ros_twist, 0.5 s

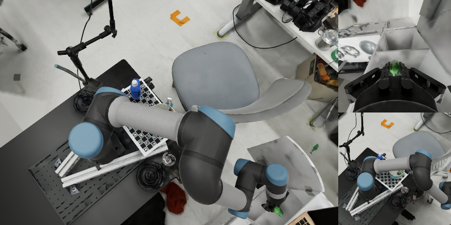R 445 -668 60, -9 -57 -82, 99 -12 -3, 28. Camera 157 -263 1160, 16 21 -97, 79 -61 0

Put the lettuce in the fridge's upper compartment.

twist: {linear: {x: -0.018, y: -0.022, z: -0.058}, angular: {x: -0.01, y: -0.04, z: -0.08}}
gripper: {position: 0.000}
